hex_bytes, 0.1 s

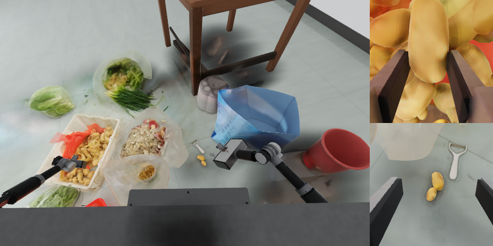R 140 811 326, -45 79 41, 66 -1 75, 50. L -745 1039 327, -29 93 22, 95 31 -2, 24. Base. Camera 1097, -2 85 53, 100 3 0

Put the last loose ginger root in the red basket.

8008008008008008006507F98167E67F87FD808CFA800800800
